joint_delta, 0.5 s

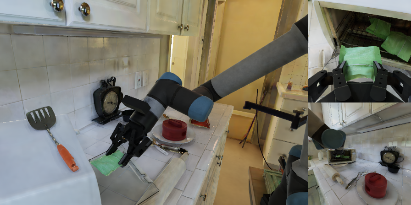R joints -211 -84 124 -144 -43 -72, 573 23 136, 52 54 -66, 73 -69 1, 50. Camera 480 513 466, -1 -95 -31, -100 -1 5

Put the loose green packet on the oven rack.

R595605439382482603460
